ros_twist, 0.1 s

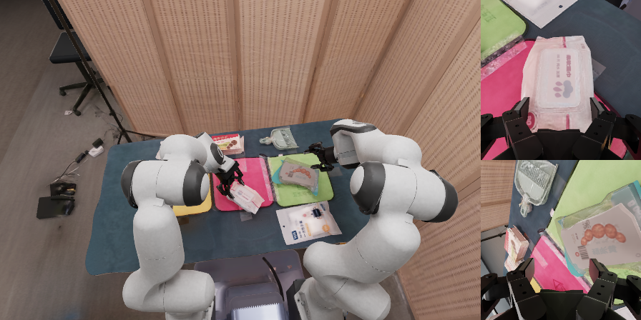R 549 -300 157, 35 59 -73, -62 -44 -65, 68. L 457 43 66, -35 -46 -81, -78 63 -2, 71. Camera -138 47 1182, 57 -2 -82, -5 -100 -1

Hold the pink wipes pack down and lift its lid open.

right_twist: {linear: {x: -0.001, y: 0.095, z: -0.002}, angular: {x: -0.16, y: 0.22, z: -0.23}}
right_gripper: {position: 0.068}
left_twist: {linear: {x: 0.031, y: 0.018, z: -0.001}, angular: {x: 0.00, y: 0.00, z: 0.35}}
left_gripper: {position: 0.032}
